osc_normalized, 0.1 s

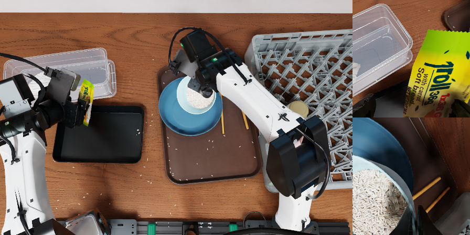R 430 -39 141, 42 0 -91, 81 -46 37, 4. L 332 298 202, 63 -29 -72, -40 -92 1, 61. Camera 26 39 914, 34 0 -94, 0 -100 0

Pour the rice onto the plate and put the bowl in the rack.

[0.024, 0.020, 0.041, -0.055, -0.121, 0.073, 1.00, 0.000, 0.000, 0.000, 0.000, 0.000, 0.000, -0.35]
